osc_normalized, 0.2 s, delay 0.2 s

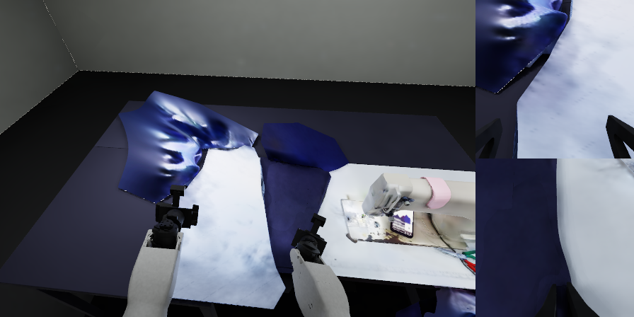R 560 -202 24, 63 -34 -70, -49 -87 -1, 9. L 607 272 151, 81 5 -58, -3 -99 -13, 89. Base. Camera 157 61 865, 69 1 -72, 1 -100 -1

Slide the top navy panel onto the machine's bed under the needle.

[-0.031, -0.085, -0.008, 0.047, 0.001, 0.041, 1.00, 0.000, 0.000, 0.000, 0.000, 0.000, 0.000, -0.98, 0.000, 0.000, 0.006]
